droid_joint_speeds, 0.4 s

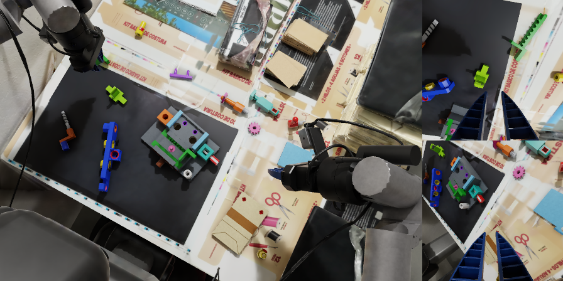R joints -61 -81 49 -79 -124 84 -112, 383 -265 182, -4 55 -83, 53 -70 -49, 16. L joints -81 66 -71 -73 97 84 -38, 453 289 130, -1 -3 -100, 98 21 -2, 23. Camera 229 -168 971, 19 10 -98, 44 -90 0

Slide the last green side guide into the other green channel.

[-0.01, 0.02, 0.01, 0.12, -0.01, 0.06, 0.00, 0.86, 0.01, -0.06, -0.04, 0.23, -0.02, -0.02, -0.43, 0.79]
